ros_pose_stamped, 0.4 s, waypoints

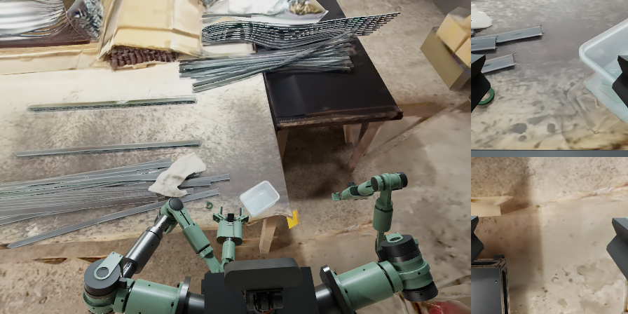R 407 -467 104, 27 -2 -96, -4 -100 1, 75. L 379 63 143, 88 -7 -47, -11 -99 -6, 75. Camera -117 48 1321, 55 -1 -84, -6 -100 -2
right_pose: {position: {x: 0.4069, y: -0.4669, z: 0.1043}, orientation: {x: 0.990, y: -0.017, z: 0.138, w: 0.009}}
right_gripper: {position: 0.0754}
left_pose: {position: {x: 0.3786, y: 0.0634, z: 0.1427}, orientation: {x: 0.855, y: -0.063, z: 0.515, w: 0.004}}
left_gripper: {position: 0.0754}

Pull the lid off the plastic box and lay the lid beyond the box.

right_pose: {position: {x: 0.4056, y: -0.4688, z: 0.1035}, orientation: {x: 0.990, y: -0.017, z: 0.137, w: 0.010}}
left_pose: {position: {x: 0.3451, y: 0.0378, z: 0.1137}, orientation: {x: 0.806, y: -0.130, z: 0.571, w: 0.088}}
